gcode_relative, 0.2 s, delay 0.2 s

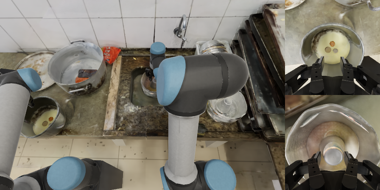R 562 -66 4, 0 1 -100, -43 -90 0, 49. L 282 537 225, 0 0 -100, -14 -99 0, 36. Camera -29 -19 885, 48 3 -88, 2 -100 -2

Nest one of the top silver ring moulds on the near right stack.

T1 G91 G1 X-0.5 Y0.0 Z20.9 A0.0 B0.0 C0.0 S34.8
T2 G91 G1 X-0.2 Y0.1 Z-0.5 A0.0 B0.0 C0.0 S35.8
